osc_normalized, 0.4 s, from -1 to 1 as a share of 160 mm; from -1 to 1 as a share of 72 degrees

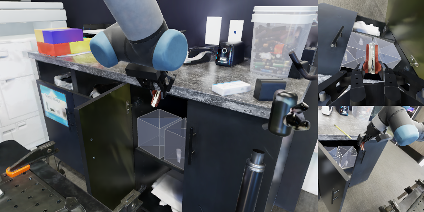R 654 106 -11, 40 14 -91, -27 96 3, 26. Camera 92 -319 248, 73 55 -40, 60 -80 0

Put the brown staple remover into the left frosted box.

[0.281, 0.377, -0.453, 0.099, -0.219, -0.012, 1.00]
